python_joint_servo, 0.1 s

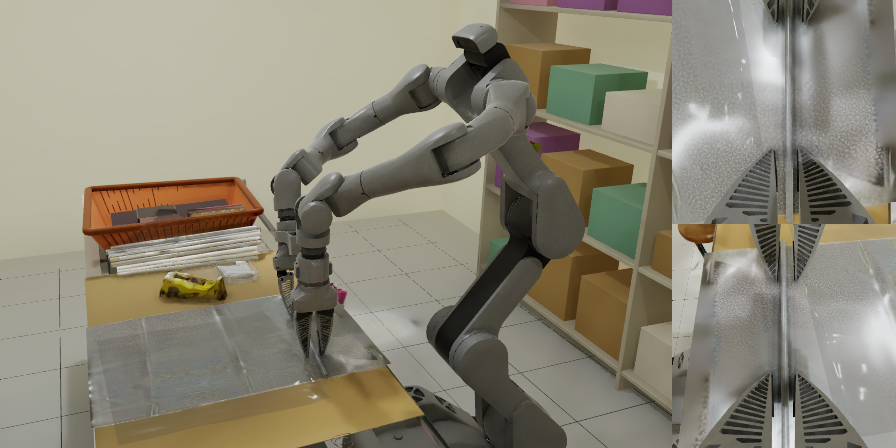R joints 3 -30 -72 -94 13 -54 52, 498 49 23, 3 41 -91, 100 -6 0, 27. L joints -35 48 112 -97 -18 43 -55, 512 230 22, 0 0 -100, -100 4 0, 27. Base. Camera 900 1572 841, -29 -89 -34, -95 31 0
right.servo_j([0.057, -0.521, -1.255, -1.646, 0.220, -0.944, 0.904])
right.gripper.move(0.027)
left.servo_j([-0.614, 0.840, 1.947, -1.694, -0.321, 0.749, -0.963])
left.gripper.move(0.027)
base.move(0.000, 0.000, 0.000)

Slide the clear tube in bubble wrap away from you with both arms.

right.servo_j([0.056, -0.518, -1.257, -1.640, 0.219, -0.940, 0.902])
right.gripper.move(0.028)
left.servo_j([-0.611, 0.838, 1.947, -1.690, -0.321, 0.747, -0.961])
left.gripper.move(0.028)
